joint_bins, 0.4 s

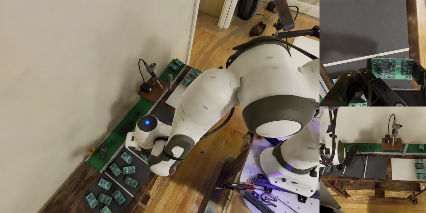R joints 25 42 1 -122 13 168 -60, 499 244 77, 2 8 -100, -96 29 1, 61. Camera 311 430 993, 27 -43 -86, -85 -53 0

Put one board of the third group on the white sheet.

115 124 126 119 139 134 132 62
